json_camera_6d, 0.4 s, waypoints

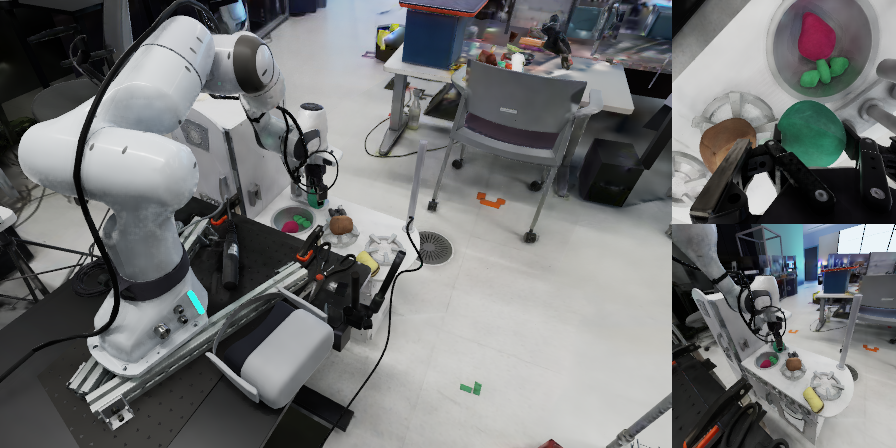R -66 -90 1404, 0 72 69, -37 -64 67, 62. Camera 984, 0 -74 -67
{"arm": {"position": [-0.066, -0.090, 1.404], "rotation": [-0.927, 0.261, -0.268, -0.374, -0.640, 0.672], "gripper": 0.062}}

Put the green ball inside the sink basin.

{"arm": {"position": [-0.127, -0.054, 1.398], "rotation": [-0.750, 0.481, -0.453, -0.661, -0.559, 0.501], "gripper": 0.022}}
